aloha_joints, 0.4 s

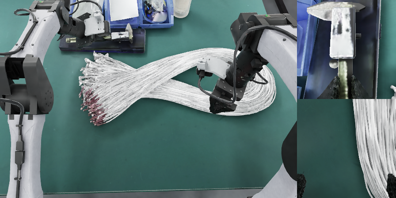R joints 3 104 87 -78 -12 -60, 314 -209 116, -10 20 -97, 87 -46 -18, 91. L joints -2 154 142 -53 37 83, 594 142 52, 31 -61 -72, -93 -6 -36, 16. Camera -2 -1 712, 47 -2 -88, -2 -100 1
[-0.028, 2.685, 2.476, -0.924, 0.653, 1.453, 0.17, 0.052, 1.818, 1.518, -1.354, -0.202, -1.040, 0.97]

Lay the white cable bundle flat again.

[-0.034, 2.709, 2.507, -0.950, 0.654, 1.443, 0.00, 0.026, 1.758, 1.573, -1.325, -0.240, -1.035, 0.95]
